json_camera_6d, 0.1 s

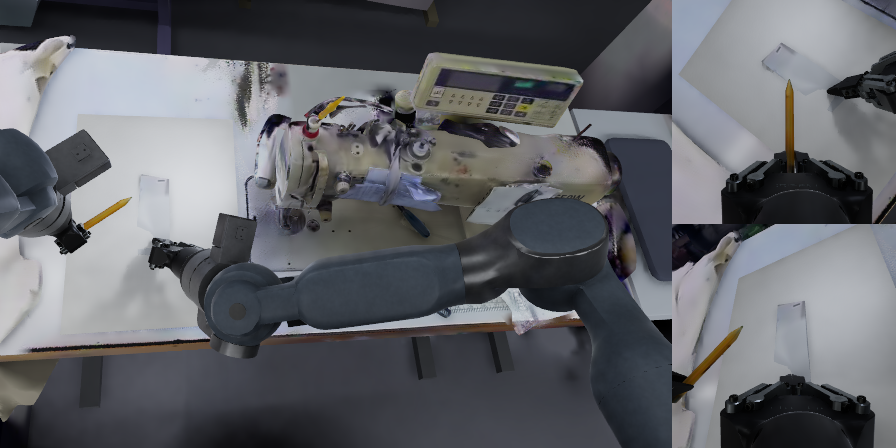R -285 27 855, -62 -22 75, 73 18 65, 0. L -369 11 769, -22 17 96, 63 78 1, 10. Camera 840, 24 -42 -88
{"right": {"position": [-0.285, 0.027, 0.855], "rotation": [0.278, -0.959, -0.052, 0.735, 0.178, 0.655], "gripper": 0.000}, "left": {"position": [-0.369, 0.011, 0.769], "rotation": [0.742, -0.608, 0.283, 0.632, 0.775, 0.007], "gripper": 0.010}}

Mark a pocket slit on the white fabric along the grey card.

{"right": {"position": [-0.285, 0.027, 0.855], "rotation": [0.278, -0.959, -0.052, 0.735, 0.178, 0.655], "gripper": 0.000}, "left": {"position": [-0.373, -0.004, 0.771], "rotation": [0.835, -0.486, 0.260, 0.507, 0.862, -0.016], "gripper": 0.000}}
